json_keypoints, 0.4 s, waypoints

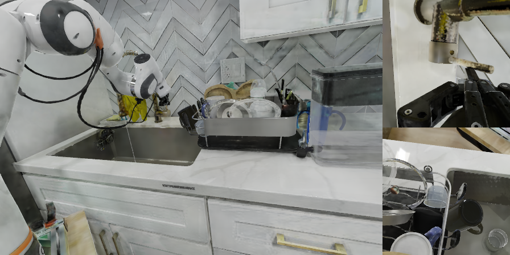R 674 455 358, 50 50 -71, 57 42 70, 0. Camera 185 -481 566, 52 78 -33, 80 -59 -12
{"arm": {"points": [613.7, 394.7, 442.8, 668.0, 450.7, 351.1, 679.5, 459.1, 365.2]}}

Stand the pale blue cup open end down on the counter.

{"arm": {"points": [619.8, 393.3, 439.1, 673.4, 449.8, 347.3, 685.0, 458.2, 361.3]}}
